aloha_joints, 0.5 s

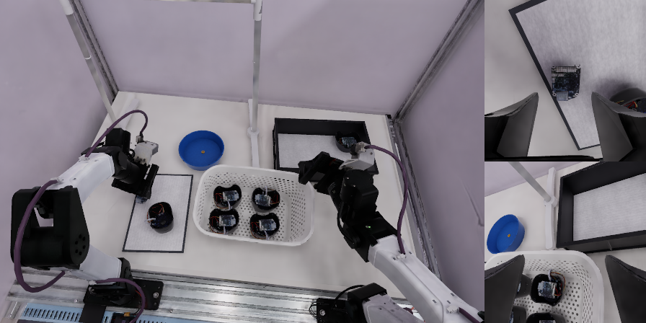R joints 23 56 31 12 10 29, 327 -180 210, 95 20 -24, 9 -90 -42, 86. L joints 7 86 52 -37 7 22, 284 334 60, 33 -10 -94, -26 -97 1, 61. Camera -128 1 874, 56 3 -83, 9 -100 3
[0.129, 1.499, 0.906, -0.648, 0.119, 0.376, 0.70, 0.399, 0.984, 0.537, 0.202, 0.176, 0.507, 1.00]

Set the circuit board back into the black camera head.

[0.125, 1.500, 0.900, -0.616, 0.124, 0.380, 0.70, 0.399, 0.984, 0.537, 0.202, 0.176, 0.507, 1.00]
